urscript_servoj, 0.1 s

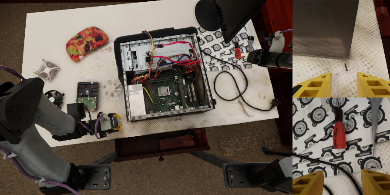R joints -19 128 76 -9 -17 -6, 483 -425 97, 54 12 -83, -9 -97 -20, 39. L joints 8 128 20 26 59 81, 200 196 44, 19 -84 -51, -97 -22 1, 25. Camera 150 78 706, 24 -1 -97, -1 -100 0
servoj([-0.3381, 2.2345, 1.3295, -0.1545, -0.2996, -0.1016]) # right
rq_move(148) # right
servoj([0.1406, 2.2369, 0.3432, 0.4485, 1.0302, 1.4136]) # left
rq_move(187) # left

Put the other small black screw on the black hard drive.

rq_move(144) # right
servoj([0.1278, 2.2540, 0.3447, 0.4915, 1.0818, 1.3914]) # left
